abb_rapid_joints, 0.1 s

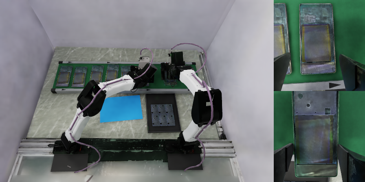R joints 9 97 70 -26 4 3, 413 -253 109, 60 2 -80, 6 -100 2, 80. L joints -51 129 104 -21 -37 -33, 422 -81 95, 81 -6 -58, -5 -100 3, 86. Camera -181 -15 962, 49 -3 -87, -1 -100 3
T_ROB_R: MoveAbsJ [8.9,96.6,69.8,-25.7,4.4,3.1], vmax, fine, tool0;
T_ROB_R: g_MoveTo 80.3;
T_ROB_L: MoveAbsJ [-51.4,129.1,104.0,-20.8,-36.7,-32.9], vmax, fine, tool0;
T_ROB_L: g_MoveTo 86.2;

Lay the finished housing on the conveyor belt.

T_ROB_R: MoveAbsJ [6.0,98.6,71.4,-20.8,3.6,3.4], vmax, fine, tool0;
T_ROB_R: g_MoveTo 62.3;
T_ROB_L: MoveAbsJ [-52.5,131.8,108.0,-23.8,-39.7,-35.0], vmax, fine, tool0;
